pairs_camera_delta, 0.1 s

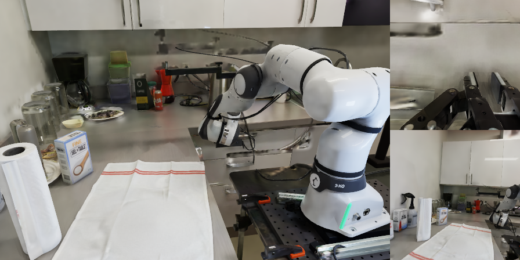R 131 64 1514, -10 45 89, -99 7 -15, 24. Camera 795, 0 -91 -41

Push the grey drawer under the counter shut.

position x=+0 y=+0 z=+1 rotation rx=-0.2 ry=+0.0 rz=+0.0 grip=-1
